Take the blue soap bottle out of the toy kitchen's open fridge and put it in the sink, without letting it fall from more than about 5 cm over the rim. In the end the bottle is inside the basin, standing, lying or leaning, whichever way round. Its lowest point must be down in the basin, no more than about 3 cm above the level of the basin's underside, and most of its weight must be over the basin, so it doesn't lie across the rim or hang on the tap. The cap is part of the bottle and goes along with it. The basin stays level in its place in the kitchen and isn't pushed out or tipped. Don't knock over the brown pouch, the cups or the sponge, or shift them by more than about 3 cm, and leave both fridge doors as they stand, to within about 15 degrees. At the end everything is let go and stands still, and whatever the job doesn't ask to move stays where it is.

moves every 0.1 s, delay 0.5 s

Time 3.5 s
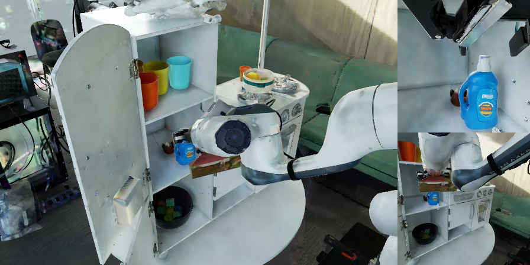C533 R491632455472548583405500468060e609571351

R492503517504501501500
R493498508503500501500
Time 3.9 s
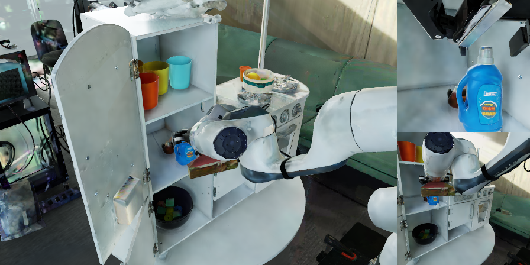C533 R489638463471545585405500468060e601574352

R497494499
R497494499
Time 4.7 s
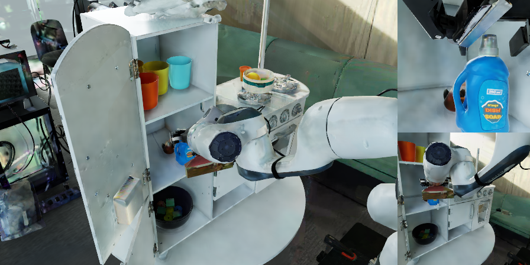C533 R487640469471541586405500468060e594577351

R503498501500500500460
R502498501500500500460
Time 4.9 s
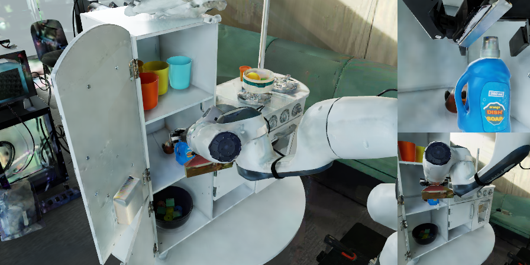C533 R487640469471541586405500468060e594577351

R502499500500500500460
R501500499500500500463
R501500499500500500473
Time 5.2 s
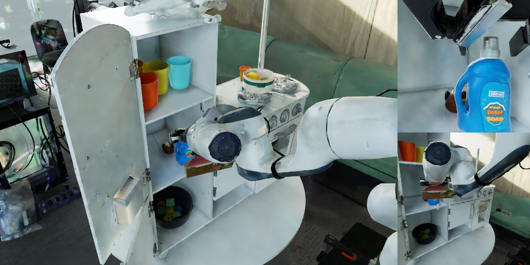C533 R487640469471541586405500468059e594577351

R501495498500500500475
R502489497500500500475
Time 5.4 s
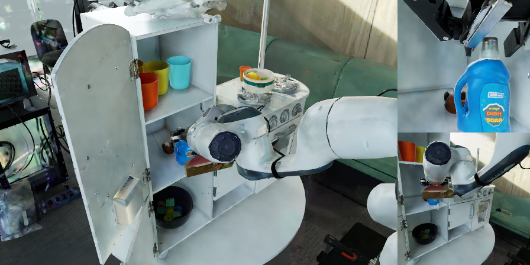C533 R487639469471541587405500468042e594577351

R502484496500500500475
R502482495
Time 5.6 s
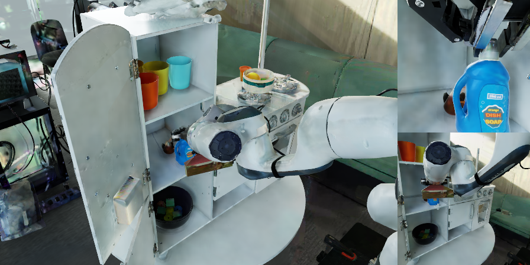C533 R487639469471541587405500468026e594577351

R502488496
R502494497499500497490
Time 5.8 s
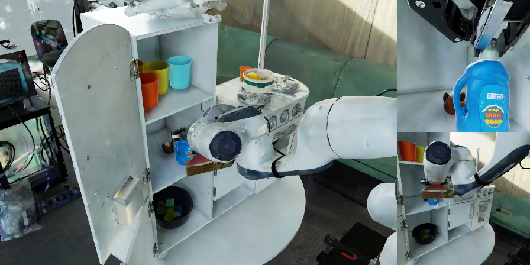C533 R487639469471541587405500468026e594577351

R503499498498500496490
R503501499498501496490
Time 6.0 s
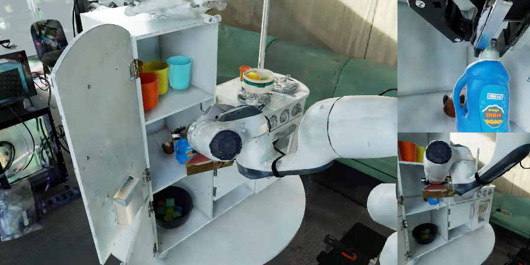C533 R487638469471540587405499469026e595577351

R503501499498501497490
R502502499498501497490
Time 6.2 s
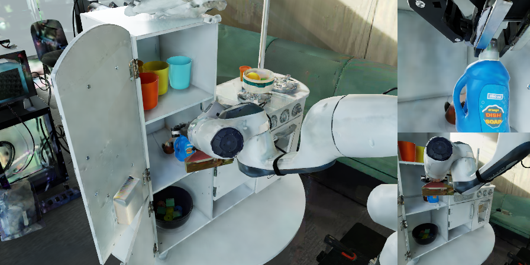C533 R487635469470539587405498468026e596577351

R501502498497500497490
R501502498497500498490
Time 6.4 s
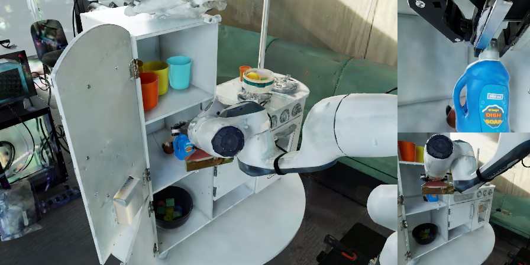C533 R487633469469539587405498468026e597577350

R500502499
hold
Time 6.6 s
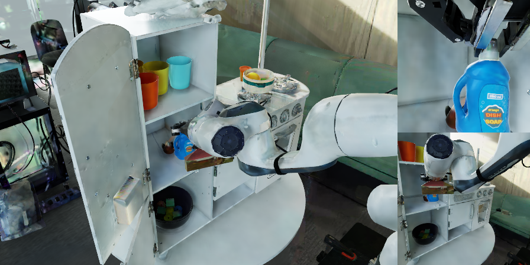C533 R487633469470538587405498468026e597576350

hold
hold
